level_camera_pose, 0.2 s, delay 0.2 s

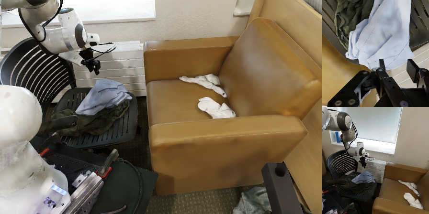R -362 730 899, 8 99 8, -85 3 53, 42. Camera 642, 0 75 66, 100 1 0
R409683475508599508415503553042

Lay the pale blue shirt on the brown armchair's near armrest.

R413701480507599511415500553042
